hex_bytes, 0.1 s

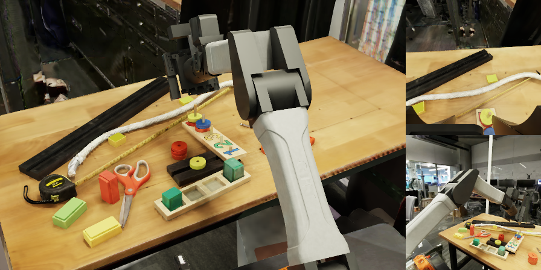R -42 557 979, -38 55 74, 90 3 44, 63. Camera 669, 0 57 83, 100 0 0

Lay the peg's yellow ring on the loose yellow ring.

79285E8688207F8800277
